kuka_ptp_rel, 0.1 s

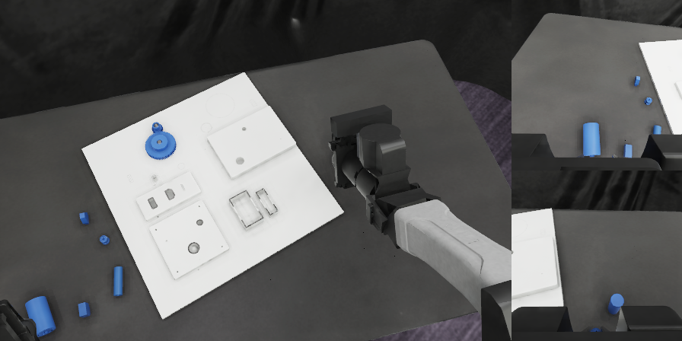R joints -2 101 54 12 0 0, 455 -261 46, 81 -2 -58, -2 -100 0, 10. L joints 11 61 44 -23 2 2, 297 303 133, 76 11 -64, 14 -99 0, 32. Camera 159 -2 780, 40 -13 -91, -29 -96 1

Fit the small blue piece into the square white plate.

R: PTP_REL {A1 2.24, A2 -0.68, A3 1.59, A4 -3.00, A5 0.61, A6 -0.04}
R: GRIP(0.0)
